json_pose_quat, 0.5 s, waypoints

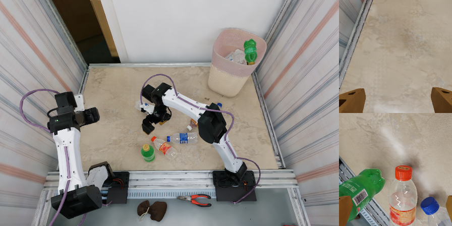R 231 79 113, -30 26 -92, 69 -61 -40, 92. L 231 377 238, 54 17 -83, 30 -95 0, 63. Camera -166 0 962, 49 0 -87, -1 -100 -1
{"right": {"position": [0.231, 0.079, 0.113], "rotation": [0.182, -0.892, -0.404, 0.087], "gripper": 0.092}, "left": {"position": [0.231, 0.377, 0.238], "rotation": [0.045, -0.945, -0.144, -0.290], "gripper": 0.063}}

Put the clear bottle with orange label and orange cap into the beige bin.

{"right": {"position": [0.226, 0.076, 0.110], "rotation": [0.180, -0.892, -0.403, 0.096], "gripper": 0.093}, "left": {"position": [0.230, 0.377, 0.237], "gripper": 0.064}}
